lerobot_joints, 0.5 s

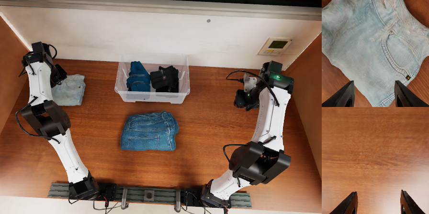R joints -20 104 107 -79 -5 -20, 370 -365 236, 24 1 -97, 2 -100 -1, 41. L joints 24 138 139 -71 -9 -25, 485 501 154, 23 28 -93, 78 -63 0, 41. Camera -1 -30 893, 45 1 -89, 5 -100 2
{"right_j1.pos": -20.3, "right_j2.pos": 104.2, "right_j3.pos": 107.1, "right_j4.pos": -79.5, "right_j5.pos": -5.5, "right_j6.pos": -20.5, "right_grip.pos": 43, "left_j1.pos": 23.5, "left_j2.pos": 137.9, "left_j3.pos": 139.3, "left_j4.pos": -70.5, "left_j5.pos": -9.4, "left_j6.pos": -24.9, "left_grip.pos": 43}

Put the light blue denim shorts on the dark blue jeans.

{"right_j1.pos": -20.3, "right_j2.pos": 104.2, "right_j3.pos": 107.1, "right_j4.pos": -79.5, "right_j5.pos": -5.5, "right_j6.pos": -20.5, "right_grip.pos": 44, "left_j1.pos": 25.6, "left_j2.pos": 147.4, "left_j3.pos": 139.6, "left_j4.pos": -68.9, "left_j5.pos": -5.3, "left_j6.pos": -22.7, "left_grip.pos": 43}
